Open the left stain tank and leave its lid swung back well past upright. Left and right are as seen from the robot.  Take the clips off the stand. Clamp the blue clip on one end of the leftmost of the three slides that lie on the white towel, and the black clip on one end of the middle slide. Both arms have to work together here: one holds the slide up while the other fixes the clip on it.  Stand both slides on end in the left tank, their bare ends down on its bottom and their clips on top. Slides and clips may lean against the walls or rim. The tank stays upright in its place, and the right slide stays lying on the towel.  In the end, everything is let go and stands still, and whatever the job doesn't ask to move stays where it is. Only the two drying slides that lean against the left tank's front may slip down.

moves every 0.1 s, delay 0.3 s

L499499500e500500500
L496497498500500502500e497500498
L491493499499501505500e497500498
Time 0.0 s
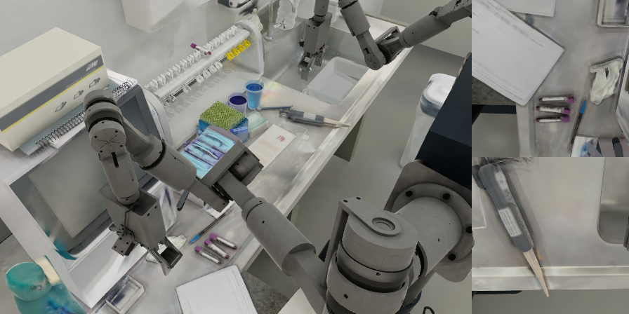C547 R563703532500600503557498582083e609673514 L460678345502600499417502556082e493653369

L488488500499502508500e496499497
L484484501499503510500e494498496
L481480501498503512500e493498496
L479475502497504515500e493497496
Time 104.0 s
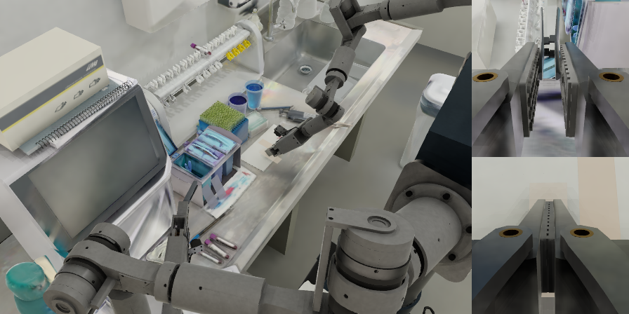C547 R526736474456582537565501576000e582644509 L469700395500501600500600499012e452630323

R501498500 L510494504501502500500
R500497500 L512497505
R499496500 L513497505500502500500
R500496500500500499500 L513497505500503500500
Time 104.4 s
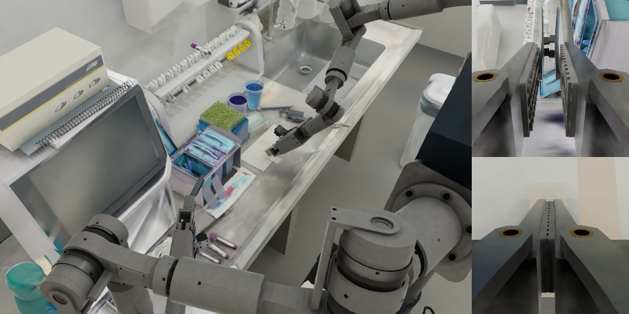C547 R527736473456582537564501576000e582644509 L474696397503500600500600500012e452627325

R500496500 L512497505
R499495500 L513497505500502500500
R499495500 L513497505
R499496500 L510497505500502501500
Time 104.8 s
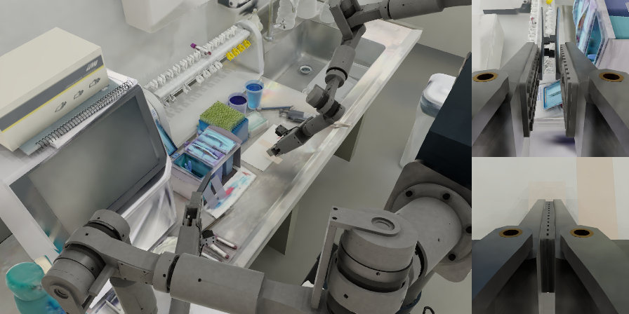C547 R527736473457582536565500576000e582643509 L478695398506500600499600500012e453626327

R501498500498500498538 L510498505
R502500499497500497538 L512497505500502500500
R500500500498500497530 L513497505
R501500499497500496511 L512497505500502500500
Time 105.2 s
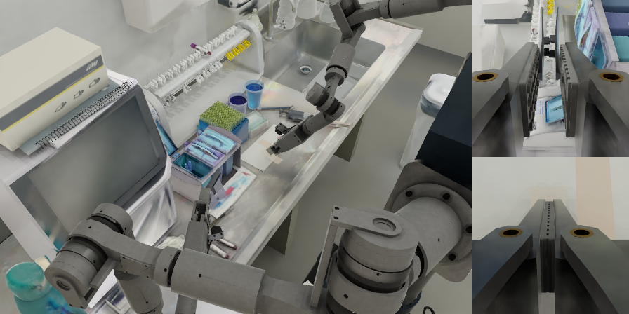C547 R528734473458584535565500576008e581642510 L483694401508500600499600500012e453626330

R501499499497500497500 L513497505
R501499500498500497500 L513497506500502500500
R501499499497500497500 L513497505500503500500
L509498504
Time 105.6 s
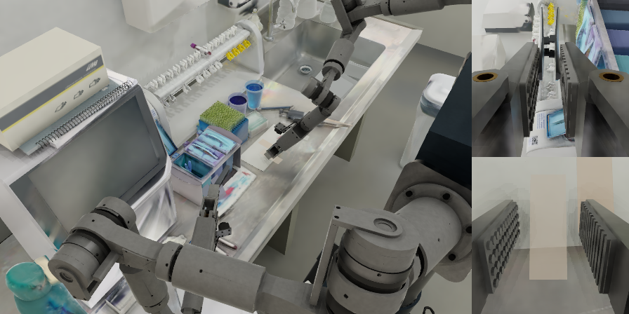C547 R529734472462587532565500576037e582641512 L488693402511500599499600500012e454625332

R501500500498500497500 L509498504500501500500
R502500498496500495500 L512497505500502500500
R502499499496500495500 L513497505
R502500499496500496500 L512497505500502500500
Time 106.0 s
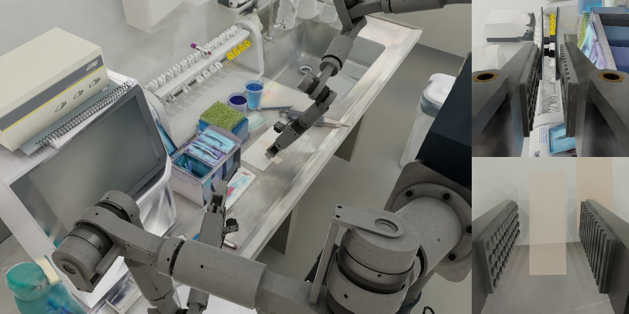C547 R529734471466590529565500576037e583640514 L493692404514500599499600500012e455625335

R501500499497500496500 L511497505
R501500500497500496500 L510497504500502500500
L506499502
R501499500498500497500 L505499503
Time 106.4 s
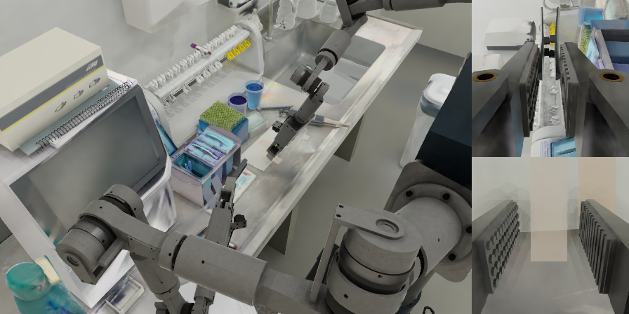C547 R530734470473593523564500576037e583638515 L498691406517501599499600499012e456625337

R502500498496500495500 L507498503500501500500
R501500498496500496500 L507498503
R501499499497500497500 L506498503501501500500
R501499499497500497500 L507498502
